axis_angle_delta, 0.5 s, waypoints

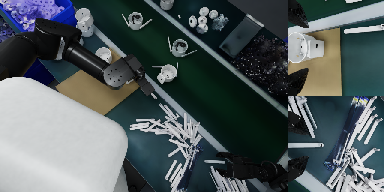R 337 -416 48, -21 27 -94, 78 62 0, 50. L 377 197 80, 5 24 -97, -98 18 0, 91. Camera 181 -77 896, 20 17 -96, 66 -75 0

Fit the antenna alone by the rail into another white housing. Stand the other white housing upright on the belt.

right position: -0.2 0.2 -2.4; rotation: 0.60 0.36 -0.71 0.5; gripper: 2.4
left position: 0.0 1.1 -3.7; rotation: 0.05 -0.03 -1.00 3.8; gripper: 7.0
